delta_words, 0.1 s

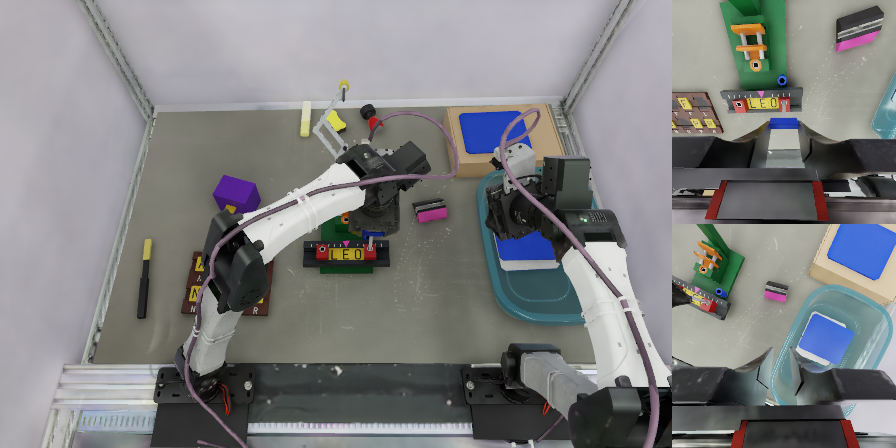R 277 759 436, -30 71 64, 90 0 43, 30. L 43 812 446, 0 94 35, 100 1 -3, 43. Camera 959, -3 87 49, 100 4 0

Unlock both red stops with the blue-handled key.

R tipaway 0 open 1 L left 1 up 29 cw 2 tipright 1 close 11
